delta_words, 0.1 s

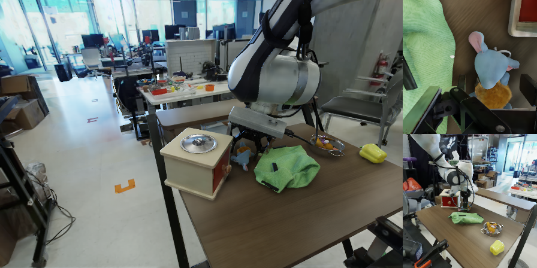R 123 348 526, -18 98 9, -90 -20 38, 70. Camera 370, -2 46 89, 100 3 0

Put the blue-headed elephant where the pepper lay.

R right 6 up 49 near 5 ccw 1 open 5
